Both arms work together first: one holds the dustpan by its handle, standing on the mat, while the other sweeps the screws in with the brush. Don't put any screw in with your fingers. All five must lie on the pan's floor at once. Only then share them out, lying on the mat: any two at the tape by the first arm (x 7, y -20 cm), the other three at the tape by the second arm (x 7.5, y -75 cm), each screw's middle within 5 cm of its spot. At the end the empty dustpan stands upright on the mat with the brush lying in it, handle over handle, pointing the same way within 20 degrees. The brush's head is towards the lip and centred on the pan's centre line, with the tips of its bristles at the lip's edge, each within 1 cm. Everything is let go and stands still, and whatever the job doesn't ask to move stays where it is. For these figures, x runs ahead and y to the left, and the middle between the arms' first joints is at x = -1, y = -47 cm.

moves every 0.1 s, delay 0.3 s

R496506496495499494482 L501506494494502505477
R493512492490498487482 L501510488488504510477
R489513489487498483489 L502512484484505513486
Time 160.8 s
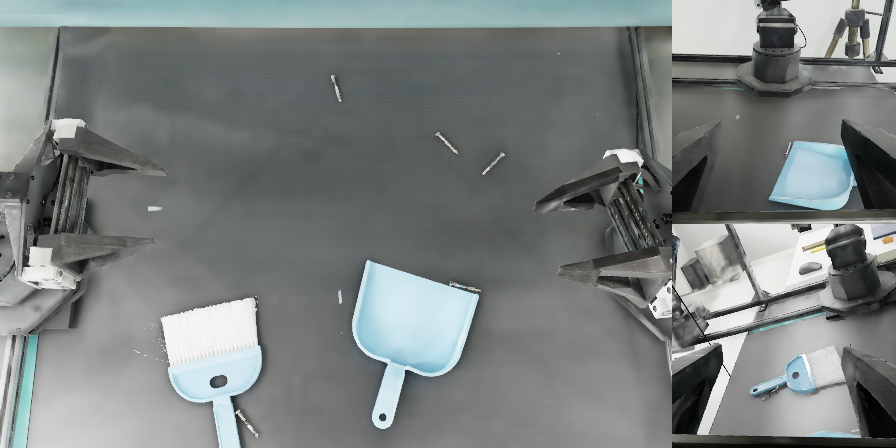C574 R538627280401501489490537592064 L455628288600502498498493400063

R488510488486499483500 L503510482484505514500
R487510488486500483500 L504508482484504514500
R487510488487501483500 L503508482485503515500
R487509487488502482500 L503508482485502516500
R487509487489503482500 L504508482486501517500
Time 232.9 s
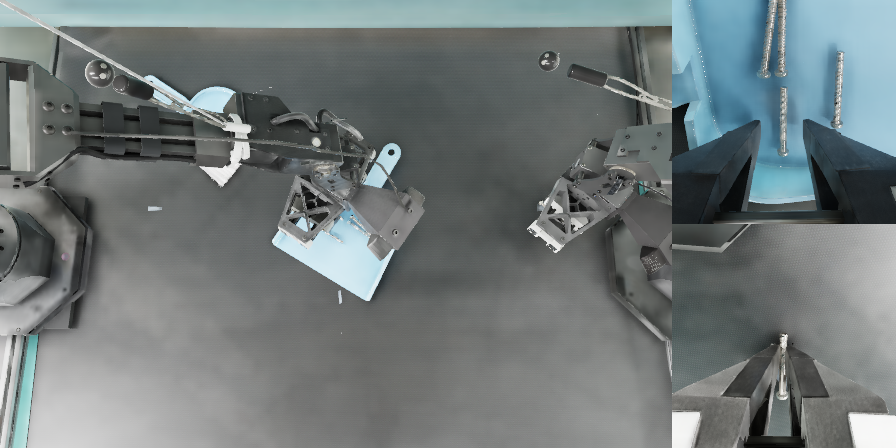C574 R571704306500600501430500429002 L492699307502600502444502417022

L498504501
L498503500
L498503500
L499503500
L499503500
L499503500
L499502500
L499502500
L499503500
L499502500
L499503500
L499502500
L499502500
R500500500500499500514 L499502500500500501478
R500500500500499500513 L499502500500500500478
R500500500500500500510 L498503500500500501490
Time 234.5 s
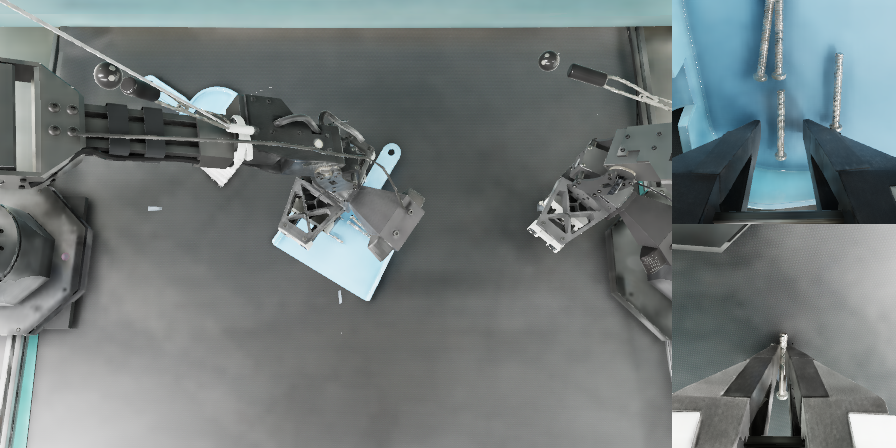C574 R571704306500600501430500429002 L492700307500600501444501417022

L498502500
L498503500
L498503499
R499479500 L498482500
R495456500 L498460500
R480457500 L491452500501500497499
R467470499500499501500 L486450501501501492499
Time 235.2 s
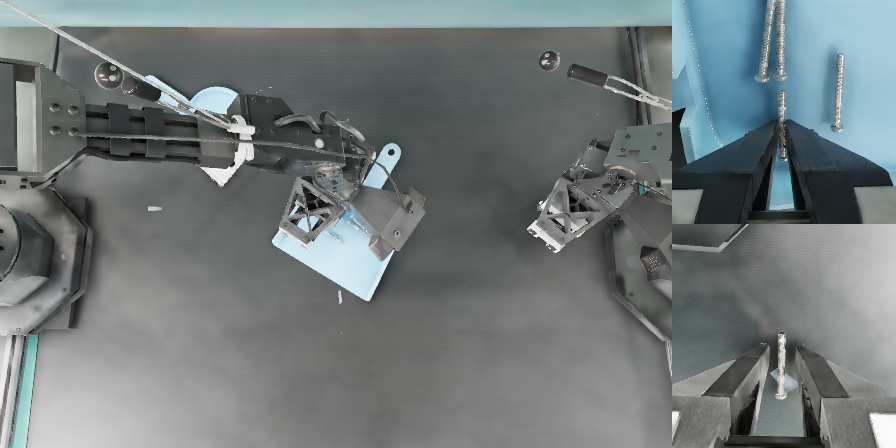C574 R572703305501600500430501428014 L492700307499600501444500417002

R459484498 L474469501501501494499
R456491497 L465485502500501498499
R455493497 L460495503
R454494497501498503500 L459497505500501500499
R454494497501498503500 L459498504
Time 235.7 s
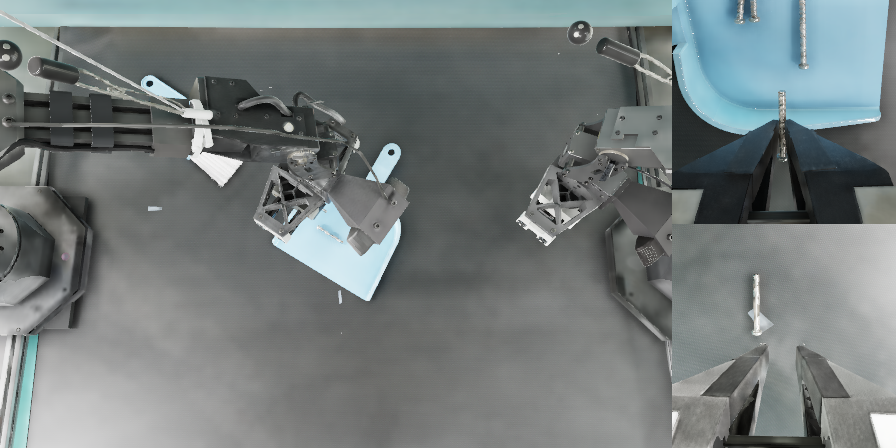C574 R562692305502600500431501428014 L484688306501600501442501418002

R454494497501498503500 L460499504
R454493496 L459499503
R454493496 L459501503500500500499
R453493495500498502500 L459501503
R453492496500498502500 L458502503
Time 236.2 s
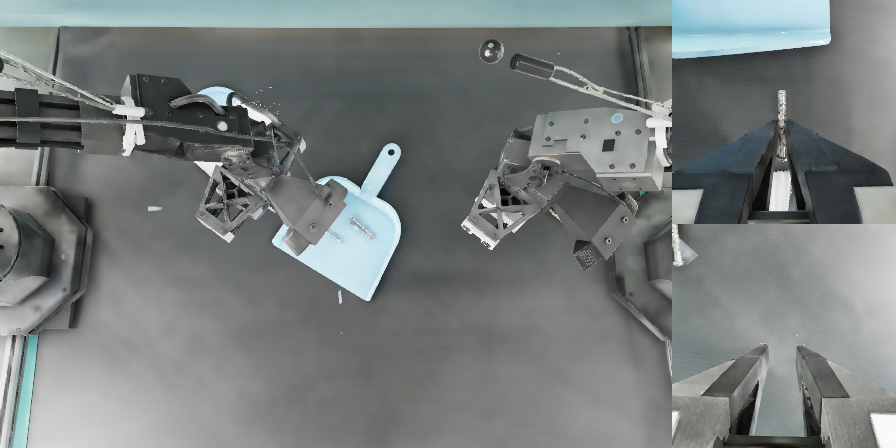C574 R545692304502600500432502427014 L467688307500600501441501419002

R454492495 L458502502501499499499
R454492496500499503500 L458503502
R453491495500499504500 L458505502501499498499
R454491495500499503500 L459505503501498497499
R467490495500499503500 L471504502
